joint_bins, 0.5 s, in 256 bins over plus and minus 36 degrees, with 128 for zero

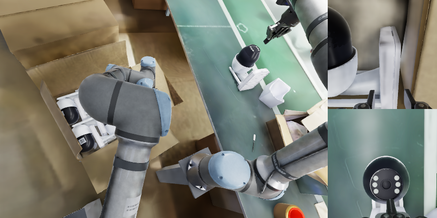R joints -128 -110 -78 -82 90 -28, 413 -769 238, 0 1 -100, -18 -98 -1, 0. L joints -123 -159 -69 -59 77 -41, 462 -259 -250, -36 -3 -93, 16 -99 -3, 42. Camera 123 54 727, 25 -36 -90, -41 -88 24

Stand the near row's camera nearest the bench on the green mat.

128 128 128 128 128 128 0 129 122 127 138 125 128 122
